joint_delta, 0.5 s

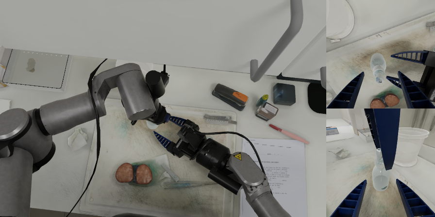R joints -17 -33 40 -80 51 -26 -18, 388 6 65, 46 85 -28, 88 -47 0, 60. L joints -67 34 -57 -88 65 85 46, 405 41 118, 8 -12 -99, -30 -95 9, 70. Camera 161 -22 986, 30 3 -95, 12 -99 0

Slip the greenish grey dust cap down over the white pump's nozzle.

R546442506411504560535501 L573593520351457414513499
